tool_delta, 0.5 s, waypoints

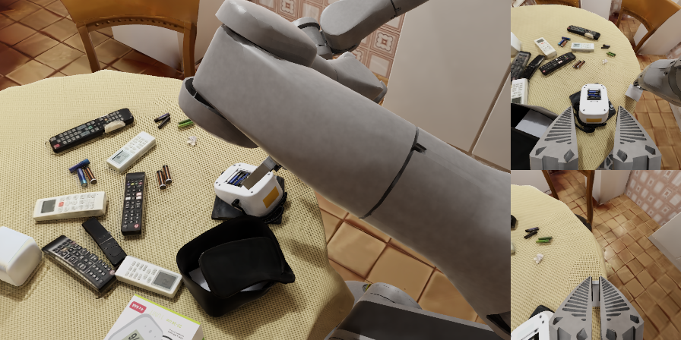R 39 808 864, -16 92 37, 93 1 37, 15. L 18 740 669, -35 88 32, 59 -6 81, 101. Camera 865, 0 75 66, 100 0 0

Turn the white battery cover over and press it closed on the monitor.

R523496456520549456495 L502475468447469473471
